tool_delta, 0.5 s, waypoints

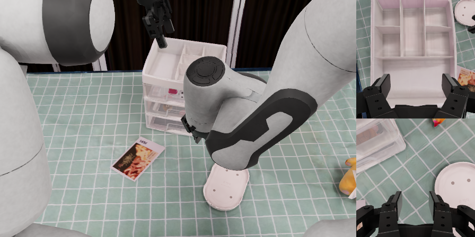R 78 689 572, 8 96 28, 80 11 -59, 36. L -28 498 782, 30 95 -7, -23 0 -97, 66. Camera 795, 1 72 69, 100 -1 0

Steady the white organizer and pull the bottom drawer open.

R496466518503508469499 L472435490500503497501
